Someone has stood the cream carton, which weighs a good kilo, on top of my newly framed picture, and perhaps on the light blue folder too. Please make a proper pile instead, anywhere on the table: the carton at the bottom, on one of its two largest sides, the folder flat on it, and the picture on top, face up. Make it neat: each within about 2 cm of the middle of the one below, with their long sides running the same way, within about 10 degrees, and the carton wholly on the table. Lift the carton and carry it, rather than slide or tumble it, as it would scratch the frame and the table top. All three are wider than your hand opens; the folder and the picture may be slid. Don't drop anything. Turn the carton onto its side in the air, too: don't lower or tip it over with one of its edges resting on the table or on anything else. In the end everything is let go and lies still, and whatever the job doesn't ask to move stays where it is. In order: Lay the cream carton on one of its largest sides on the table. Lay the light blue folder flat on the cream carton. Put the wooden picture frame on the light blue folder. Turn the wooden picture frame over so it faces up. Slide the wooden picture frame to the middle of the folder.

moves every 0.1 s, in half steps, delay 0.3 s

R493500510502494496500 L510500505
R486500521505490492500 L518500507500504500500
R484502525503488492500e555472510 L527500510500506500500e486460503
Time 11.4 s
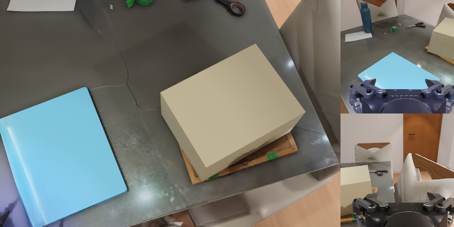C568 R611706305482529594598501519103e610713150 L415704289537559572590498456104e409673148

R484502521502488494500e558464506 L523500510502504500500e486446499
R489508519503490492488 L524504506500506502493
R489508519503490492488 L525502508500506502493
R488504521503490492492 L529500512500506502494e483462509
R486502521503488492500e545476519 L531502510500506500500e483450509
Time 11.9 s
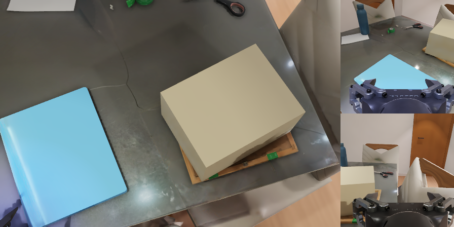C568 R607705310475527593596495528102e619709153 L419704291539558572588499453103e407668148

R484502521505488492500e547472519 L529504508500506500500
R493506516502494494500 L520502505
R497508514500496496485 L522502508500504500484e489470509
R493502518502492494485 L525502510500506502484e485462515
R491502519502490494489 L529504508500508502488
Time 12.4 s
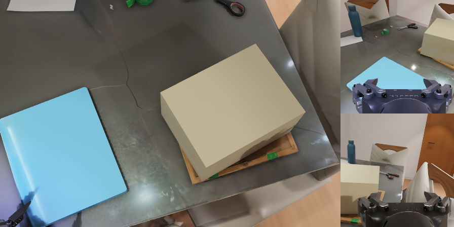C568 R604705315468526591592487536092e628705158 L425705293541558570586499450097e404661150

R491502517502490494500 L529500510502506500500
R491502517503492492500 L529500512500506500500
R489504519503492492500 L531500512e485472519
R491502513502492496500 L522500508502504500500e489466513
R493504512502492496484 L522504504500506502483
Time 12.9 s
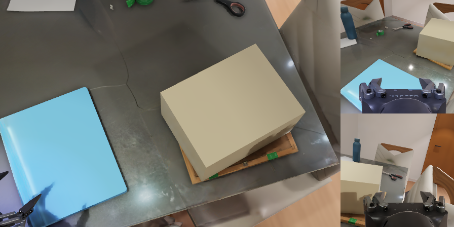C568 R602706319463525589589481542077e633703163 L431705296544558568584500446081e401656153

R491504515502492494484 L524504508500504502483
R489504519502492494489 L529502510500506500488
R489502519502490494500 L531502510500506500500
R489504517503490492500 L529502512500506500500
R491504517503490492500 L531502510
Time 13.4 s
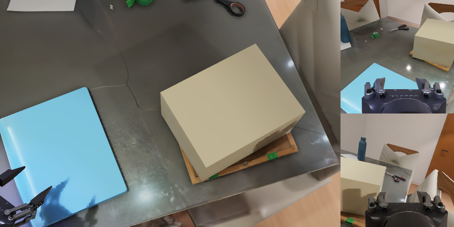C568 R599706323458525587585476547063e637702168 L437705298546558567582501442066e398653157

R493504512500494496500 L520502505500504500500e491490513
R495504514502494496485 L522502506502506500484e491488515
R489504515502492494485 L523504510502504500484
R491504517503490492490 L529504510500504500488
R489502517503490492500 L531504508500506500500
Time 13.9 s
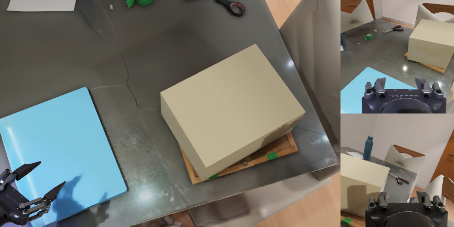C568 R596706327453525585579470553059e642700175 L443706301549558565579502439062e394652162

R491506519502492494500 L529504510500506500500
R489504519502490494500 L529502510500506500500
R495504512500494496500 L522500506
R497502514502494494484 L520502505500504500484
R489506515502492494484 L525504510500506500484
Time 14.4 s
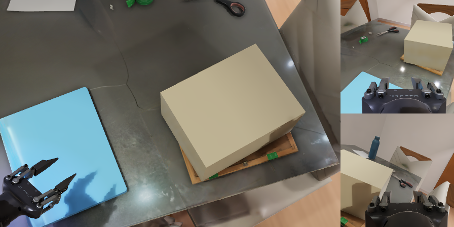C568 R593706332448525581573464558047e645698181 L450706304552557564576503436048e391652168

R491504517502490494489 L529504510500506500489
R491504517503490492500 L527504510500504500500
R493504520503492492500 L527504510500504502500
R489504517502490494500 L529502510502506502500
R493504512502494496500 L522500508
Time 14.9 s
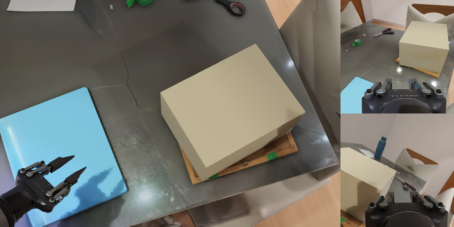C568 R591707336443526578567459562031e647697188 L456707306554557562574503432033e388652174

R497504514502494494484 L520502507500504500483
R491504515502492494484 L525504510500506500483
R491504519502492494490 L527504510500506500488
R489506517502490494500 L523504512500504500500
R489504517503490492500 L525504512502504500500
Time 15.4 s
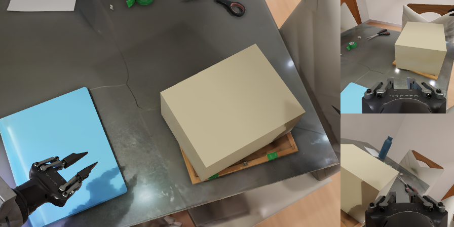C568 R589707340439527575560454565022e648697195 L462708308556557560571504429023e386653180

R493504520503492492500 L525504512502504500500
R493502514502494496500 L518502507
R493504514502494496490 L517502509500504500489
R489506515502492494490 L523504512500506500489
R489506517502492494495 L525504512500506500494
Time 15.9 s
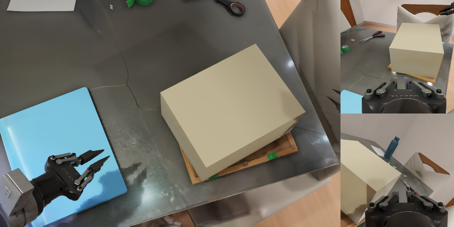C568 R586708344435529571552449568016e648698203 L469709311558557558568505427016e384653188

R489506517502490494500 L525504512
R489506517502490494500 L525504514502504500500
R491504519502492494500 L525506512502506500500
R493504512502494496500 L515504509
R493504512502494496496 L515506509500502502496
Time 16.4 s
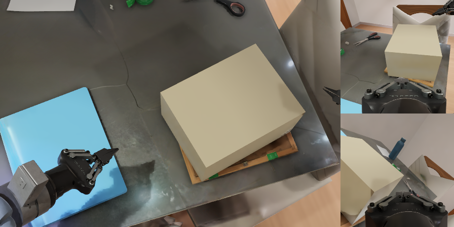C568 R583709348431530566544444571002e646700209 L475709314561557555564505424001e382653195

R491508513502492494500 L521508512500504502500
R487506517502490494500 L525508512500506500500
R489508517503492492500 L523508512500504500500
R489506517503492492500 L523508512500504500500
R487506515502490494500 L525508510500506500500
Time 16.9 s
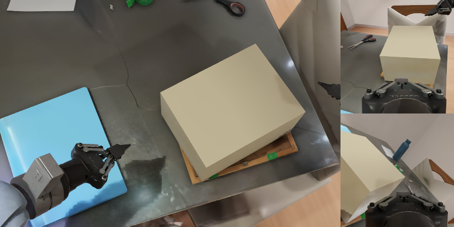C568 R580710352428531562536440572000e644701216 L481710316563557553561507421000e382653203

R493504512500494496500 L515506509
R493508512500494496500 L513506509500502500500
R489508513502492494500 L519508511500504502500
R487510515502492494500 L525508512
R489508515502492494500 L521508512500504500500
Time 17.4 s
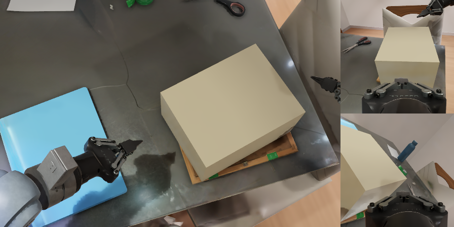C568 R577711355426534558528437573000e642701224 L487712319565557551558507419000e381653211

R491506513502492494500 L519510509
R491506511502494494500 L515510509500504500500
R493506510500494496500 L516506507
R491506507500494496500 L511506509500502502500
R493506510502496496500 L512506507
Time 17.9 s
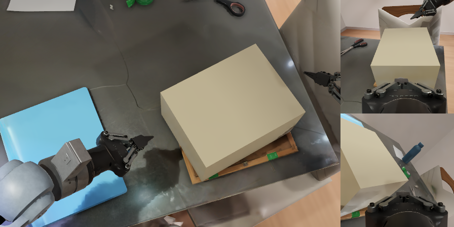C568 R574712359424536554519433572000e639701230 L493713321567557548554508416000e382654218

R491508507500494496500 L510506507500502500500
R492510505500494496500 L508506505
R495506508 L508506505500502500500
R496506506500496496500 L508506505
R494506506500494496500 L508506507
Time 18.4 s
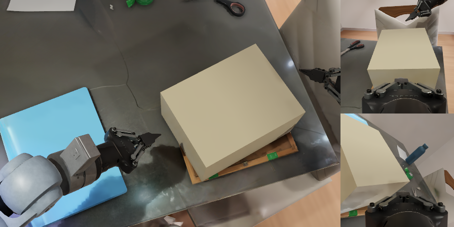C568 R572713361422538550513432572000e637701235 L496714323567557547552508415000e383654223

R494504506 L508506507500502502500
R494508504500496498500 L508504505
R494508504502496496500 L506504504
R494506506500496496500 L506504506502502500500
R494504506500496496500 L508504505
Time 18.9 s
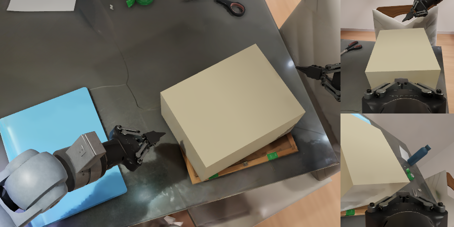C568 R571714363421539548509431572000e636701238 L499715323568557546551508414000e383654226

R496504506 L508506505
R496508504500496498500 L508506505
R494508504500494496500 L508506505498502500500
R496506504 L504504502
hold
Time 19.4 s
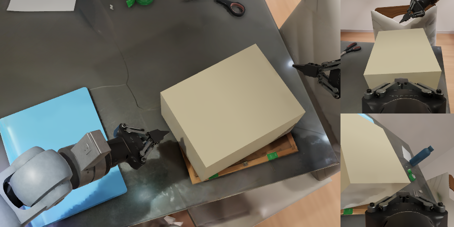C568 R569715364421540546505430571000e634700241 L501715325569557546550510414000e384654229

R500504500
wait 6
R498512498 L502512502
R496524494 L506524502
R494524496 L506526502
R492522495 L506524502
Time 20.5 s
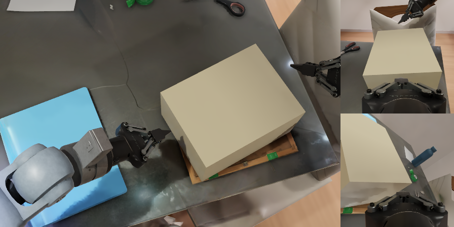C568 R568716364421542544502429571000e633700242 L501716325569557545549509413000e384654231

R492522495 L508526505
R490526495 L508528503
R490518497 L506524502
R488516493 L510520507e508492523
R485516491 L515520509e510490531
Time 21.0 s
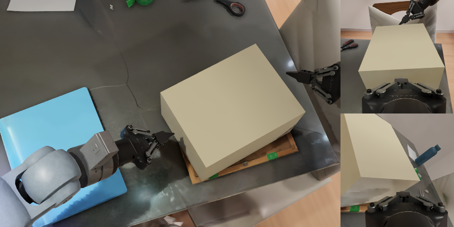C568 R567723363421542544502430571000e633702241 L503722326569557544549508413000e385655234

R484514493 L513512511
R480508493 L515506511
R477504490 L519502513
R480500493 L514500507
R479496490502498502500 L510492503504502498500
